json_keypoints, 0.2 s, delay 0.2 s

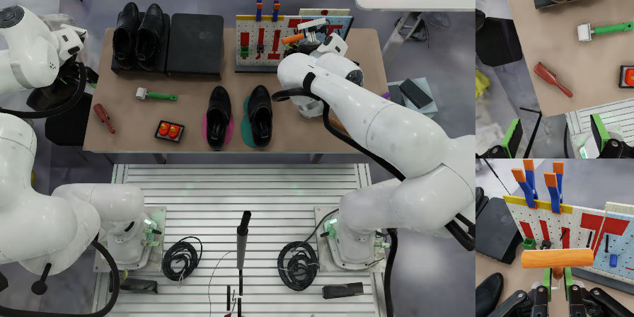R 502 -169 282, 78 32 -54, 35 -93 -5, 13. L 382 506 261, 17 -3 -98, -17 -98 0, 81. Camera -262 12 1175, 39 0 -92, 0 -100 0
{"right": {"points": [408.7, -208.0, 346.0, 496.3, -153.7, 282.3, 508.1, -184.8, 280.7]}, "left": {"points": [361.5, 509.6, 378.7, 373.6, 456.0, 260.7, 391.1, 555.3, 260.5]}}

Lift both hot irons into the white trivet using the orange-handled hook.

{"right": {"points": [422.2, -240.9, 335.0, 516.2, -203.7, 269.5, 521.2, -223.1, 268.7]}, "left": {"points": [361.7, 509.7, 378.8, 373.7, 456.1, 260.8, 391.2, 555.4, 260.6]}}
